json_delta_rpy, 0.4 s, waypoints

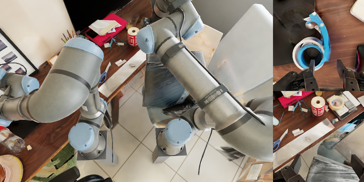R 459 -139 426, 46 10 -88, 22 -97 1, 88. L 220 544 117, 1 0 -100, 66 -75 0, 44. Camera -191 -34 971, 49 -1 -87, -4 -100 -1

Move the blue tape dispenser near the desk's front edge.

{"right": {"position": {"x": 0.0, "y": 0.2, "z": 0.0}}, "left": {"position": {"x": -1.6, "y": -5.2, "z": -60.5}, "rotation": {"roll": 0.1, "pitch": 0.5, "yaw": -1.8}}}
